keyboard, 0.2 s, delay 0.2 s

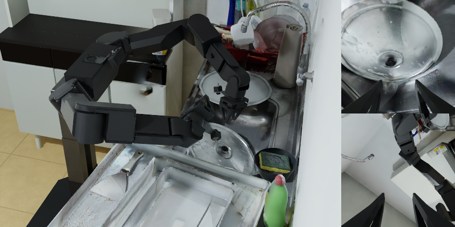R 103 882 1298, 26 -9 96, -63 74 24, 43. L 234 1109 1510, -16 98 -14, 74 21 64, 49. Base. Camera 1181, 0 58 81, 100 0 0

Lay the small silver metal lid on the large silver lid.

L> a1 f9 s8 j1
